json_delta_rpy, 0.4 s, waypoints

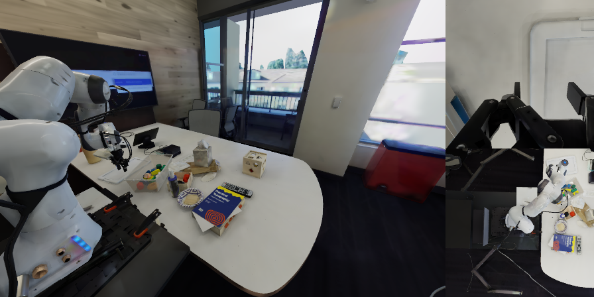R 388 524 74, 0 -1 -100, -15 99 -1, 61. Camera -6 -540 655, 78 45 -44, 49 -87 -1

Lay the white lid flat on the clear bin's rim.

{"arm": {"position": {"x": 60.1, "y": 12.1, "z": -14.5}, "rotation": {"roll": 0.4, "pitch": 0.1, "yaw": 1.0}, "grip": 0.68}}
